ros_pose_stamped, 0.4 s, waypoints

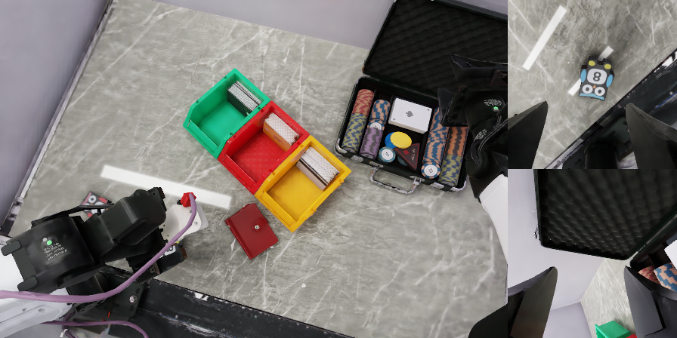R 577 -284 202, 92 6 -38, -35 -26 -90, 75. L 136 185 118, 25 -30 -92, -77 -64 -1, 85. Camera 143 -4 766, 26 7 -96, 27 -96 0
right_pose: {position: {x: 0.5770, y: -0.2836, z: 0.2018}, orientation: {x: -0.670, y: 0.490, z: -0.427, w: 0.359}}
right_gripper: {position: 0.0751}
left_pose: {position: {x: 0.1357, y: 0.1849, z: 0.1182}, orientation: {x: 0.887, y: -0.417, z: 0.182, w: 0.082}}
left_gripper: {position: 0.0846}

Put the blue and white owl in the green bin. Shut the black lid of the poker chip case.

right_pose: {position: {x: 0.6329, y: -0.3077, z: 0.2397}, orientation: {x: -0.579, y: 0.544, z: -0.454, w: 0.403}}
right_gripper: {position: 0.0747}
left_pose: {position: {x: 0.1217, y: 0.1801, z: 0.0975}, orientation: {x: 0.853, y: -0.494, z: 0.143, w: 0.086}}
